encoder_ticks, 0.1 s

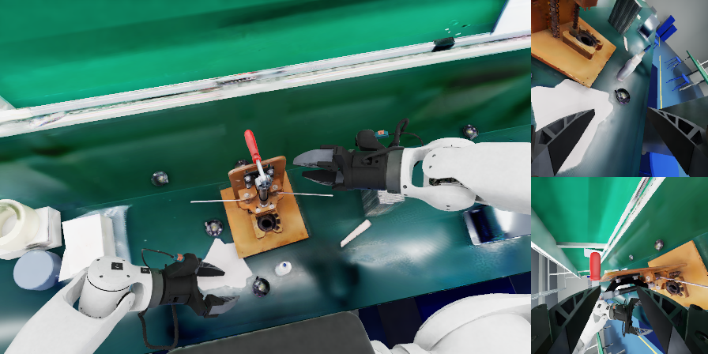R joints 53 -25 -98 -123 153 13 28, 334 -127 261, 38 84 -40, -15 -37 -92, 55. L joints 104 -32 -57 -112 -37 30 -41, 170 69 60, -9 -78 -62, -78 -33 54, 90. Camera 102 -6 888, 35 -7 -93, -20 -98 0
2653,1766,930,654,3793,2197,2368,55,3228,1679,1404,772,1623,2391,1584,90

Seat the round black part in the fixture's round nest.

2653,1766,930,654,3793,2197,2368,56,3130,1668,1535,742,1665,2399,1658,90
